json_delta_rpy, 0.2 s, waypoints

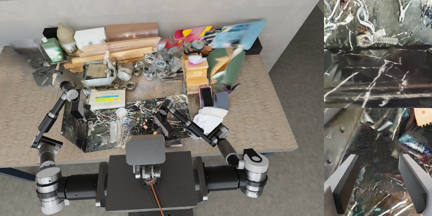R 370 -62 72, -1 1 -100, 83 55 0, 33. L 475 425 199, -2 1 -100, -100 -4 2, 82. Camera -119 -48 1272, 49 -1 -87, -6 -100 -2

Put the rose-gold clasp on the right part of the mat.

{"right": {"position": {"x": 1.1, "y": 44.2, "z": -6.1}, "rotation": {"roll": -0.5, "pitch": -0.4, "yaw": 14.1}}, "left": {"position": {"x": 0.0, "y": 0.2, "z": 0.0}}}
